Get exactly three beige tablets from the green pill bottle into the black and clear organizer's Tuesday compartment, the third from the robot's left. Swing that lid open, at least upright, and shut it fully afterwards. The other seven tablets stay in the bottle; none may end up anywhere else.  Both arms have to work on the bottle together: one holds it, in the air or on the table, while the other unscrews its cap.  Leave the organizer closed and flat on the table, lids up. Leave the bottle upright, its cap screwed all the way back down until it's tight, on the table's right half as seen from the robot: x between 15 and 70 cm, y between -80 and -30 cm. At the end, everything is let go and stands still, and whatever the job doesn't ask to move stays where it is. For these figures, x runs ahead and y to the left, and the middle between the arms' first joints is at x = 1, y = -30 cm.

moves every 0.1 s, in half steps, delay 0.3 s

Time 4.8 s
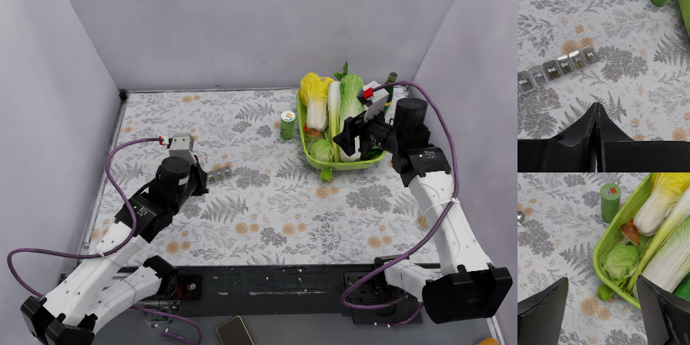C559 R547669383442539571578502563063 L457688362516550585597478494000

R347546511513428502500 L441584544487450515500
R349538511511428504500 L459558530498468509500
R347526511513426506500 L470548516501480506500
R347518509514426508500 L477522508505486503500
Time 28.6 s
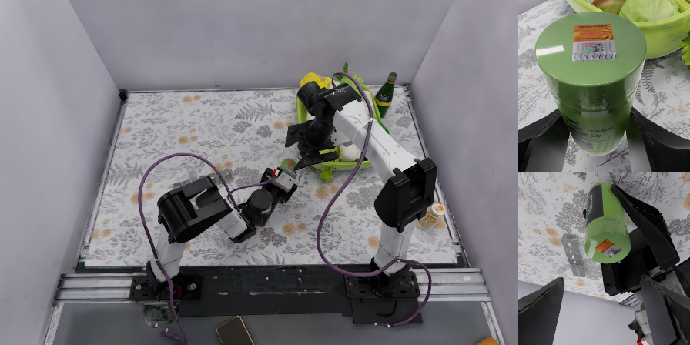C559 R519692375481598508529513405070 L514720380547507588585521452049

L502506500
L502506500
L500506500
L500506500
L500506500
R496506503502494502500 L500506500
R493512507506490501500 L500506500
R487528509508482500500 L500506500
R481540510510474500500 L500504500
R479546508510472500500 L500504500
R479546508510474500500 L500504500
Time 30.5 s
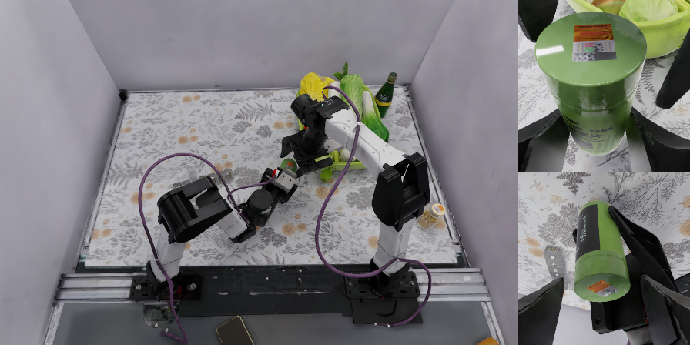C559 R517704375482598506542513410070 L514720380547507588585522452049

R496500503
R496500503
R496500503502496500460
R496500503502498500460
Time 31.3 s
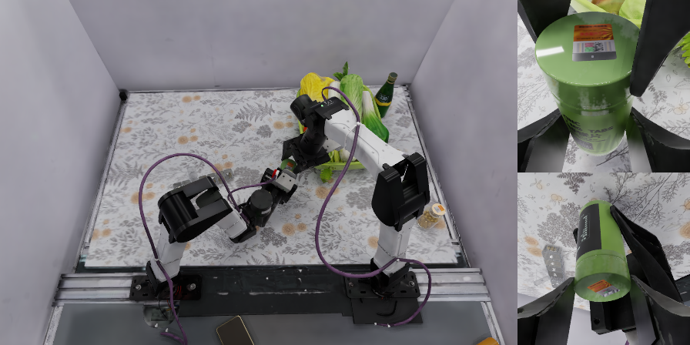C559 R517704375482598506543514411049 L514720380547507588585522452049

R498500500502486500490 L502500500498504500490
R500500498504474497490 L506502497498508500490
R500496498509450496490 L507500497498514500490
R500492498513430493490 L511496494498520498490
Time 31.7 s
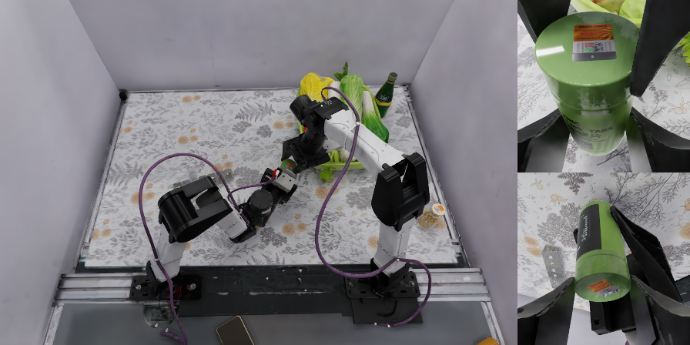C559 R517705375482598506544514411049 L513720380547508588585522452049

R500490498515416493490 L513496491496526499490
R499488496515408493490 L512494489496530501490
R499484496515406495490 L512492488494532501490
R497480494517404495490 L511490486494532501490
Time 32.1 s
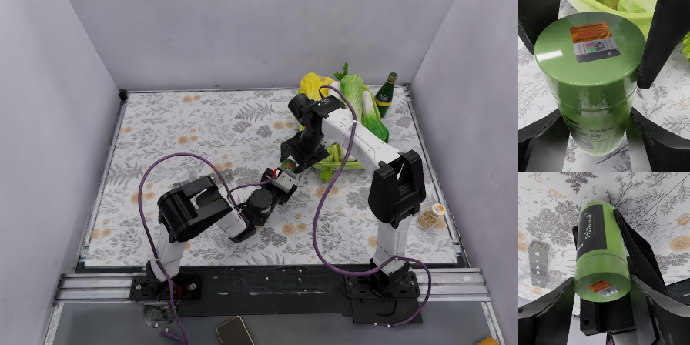C559 R517706376483598506562516423049 L513722381549510587584522450049

R497478494517406495490 L510488486496532501490
R495480495517408495490 L508488486496530501490
R493480497514422497490 L506490489496526501490
R493480497512432500490 L504488489496524501490
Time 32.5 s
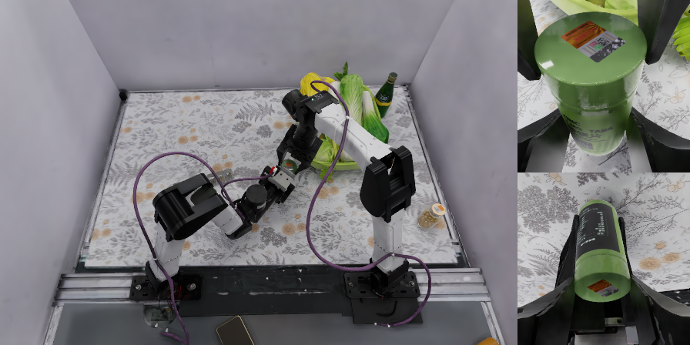C559 R517706377485599506589517458049 L514722381558512581578521441049

R493480497509452502490 L502486491498518500490
R491482498507466503490 L502482491500514498490
R491484498503482504490 L503476493504510497490
R491484498501492506490 L501478494504508497490
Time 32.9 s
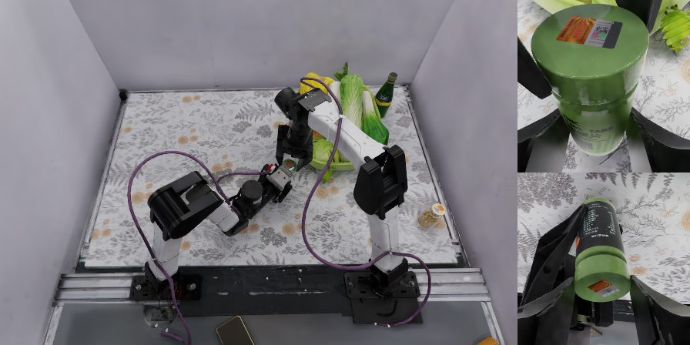C559 R517706377486599507599515494049 L514723380565515575572520433049

R493480495499496506490 L499478496504506497490
R495474493 L499478496504506497490
R500462490497500505490 L499478496503504495490
R504450487 L498478498
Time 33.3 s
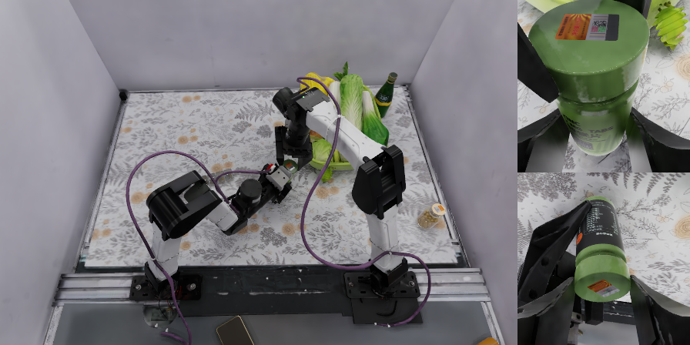C559 R517706377486599506599513505049 L515723380567516572570519431049

R506436489 L498484500
R508432490 L498492500
R505440495499500504490
R506454497499502504490
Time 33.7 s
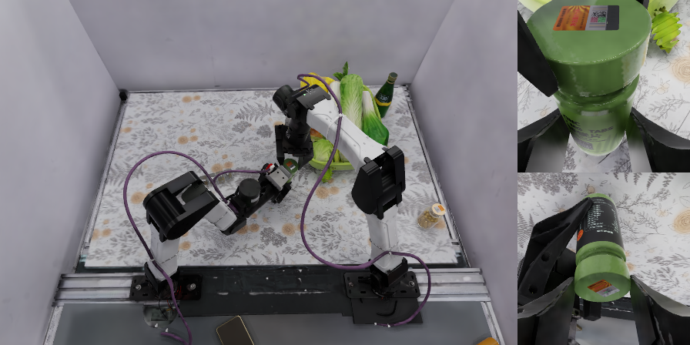C559 R517702376486599506599514506049 L515721379569514571569519430049

R509476492 L497496505
R510486490494502501490 L499496504
R508490490 L497496505
R507490493 L499496504
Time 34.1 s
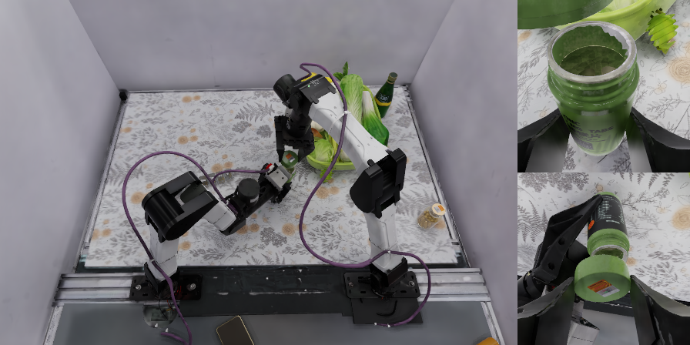C559 R517694377484598509599516507049 L515721379570514570568519429049

R505488495 L499496504
R506488497 L499496504
R503490495 L499496504
R501492496 L498496502
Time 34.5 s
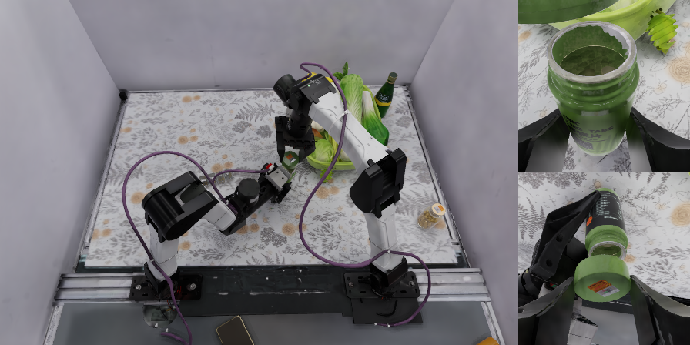C559 R517694377485598508599515507049 L515721379570514570568519429049

R504498497 L498498502
R504498499
R502498502
R503498504
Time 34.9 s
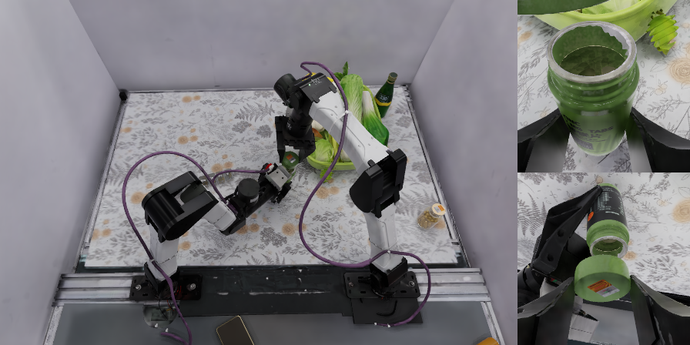C559 R517693376484598507599516507049 L515721379570514570568519429049

R503498504
R502498502
hold
hold
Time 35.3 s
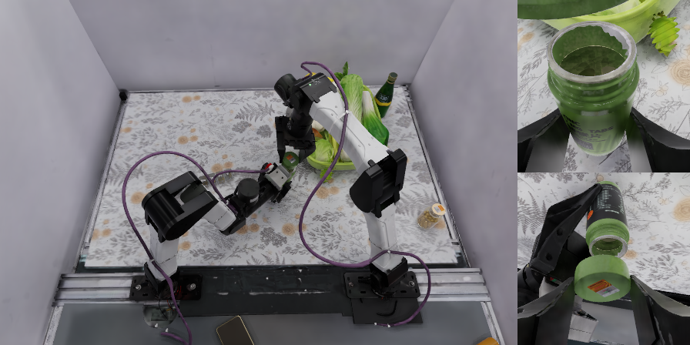C559 R517693376483598506598516507049 L515720379569513571568519430049

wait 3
R495498507505500503490 L496510499497500505490
R492496514507500505490 L493516497494500509490
R491490516519500515490 L466514494487498519490
R489484518531500525490 L441512491483494530490
R512468489550498539490 L406486488481490536490
R529442470567498552490 L385470484480488543490
